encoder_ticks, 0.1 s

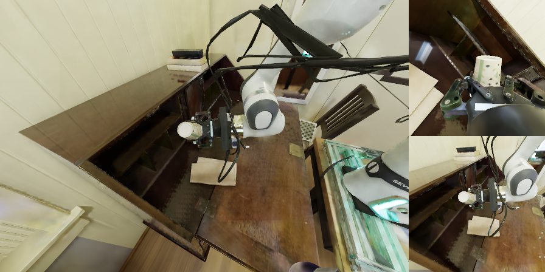R joints 9 23 -5 -134 162 119 -37, 661 99 114, 93 32 -17, 34 -61 71, 75. Camera 413 412 454, 35 -64 -69, -90 -44 -5
2145,2314,1990,518,3888,3403,1625,75

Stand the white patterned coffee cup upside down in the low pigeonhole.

2117,2387,2022,585,3915,3380,1760,75
